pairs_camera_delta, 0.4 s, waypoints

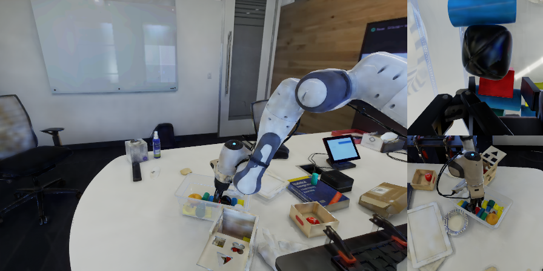R 63 312 999, -15 80 57, -33 51 -80, 58. Camera 669, 2 -94 -34

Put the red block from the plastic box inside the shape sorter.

position x=+2 y=+0 z=-2 rotation rx=-0.3 ry=+0.2 rz=+0.0 grip=-1
